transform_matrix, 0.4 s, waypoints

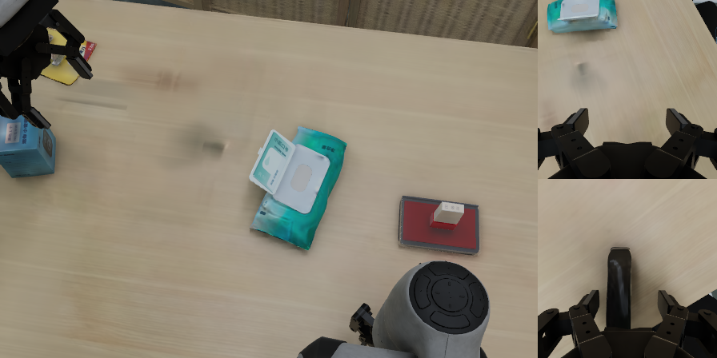R 277 -175 52, 0 -2 -100, -56 -83 1, 62. L 517 310 222, -14 -39 -91, -94 34 0, 80. Camera 115 -35 893, 44 7 -90, 16 -99 0
right matrix: 0.827 -0.561 0.004 0.277 -0.561 -0.827 -0.020 -0.175 0.014 0.015 -1.000 0.052; gripper: 0.062
left matrix: -0.313 -0.939 -0.141 0.517 -0.853 0.343 -0.394 0.310 0.419 -0.003 -0.908 0.222; gripper: 0.080

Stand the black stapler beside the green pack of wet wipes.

right matrix: 0.818 -0.575 -0.004 0.281 -0.575 -0.818 -0.003 -0.165 -0.002 0.005 -1.000 0.044
